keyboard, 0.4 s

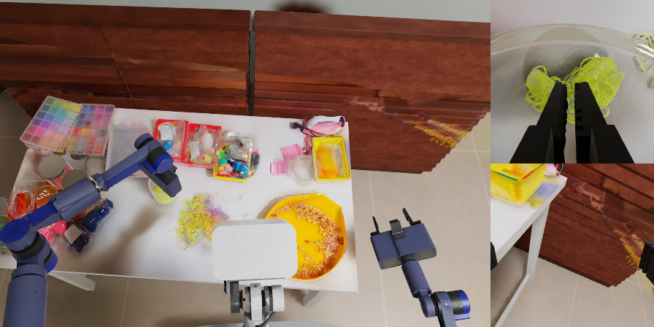R 422 1117 373, -4 38 92, 93 -31 17, 82. L -262 1160 491, -1 100 0, 73 0 -68, 4. Camera 1216, 0 90 44, 100 0 0

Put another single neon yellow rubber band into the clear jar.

L> w1 z17
